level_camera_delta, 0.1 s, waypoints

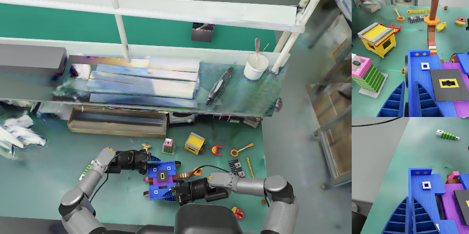R -25 1234 183, -85 51 -12, -12 3 99, 5. L -64 1231 355, 86 50 9, 10 0 -99, 17. Camera 1356, 2 89 45, 100 -2 0

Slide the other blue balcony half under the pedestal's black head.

R500498499500500501495 L500500500500499500501
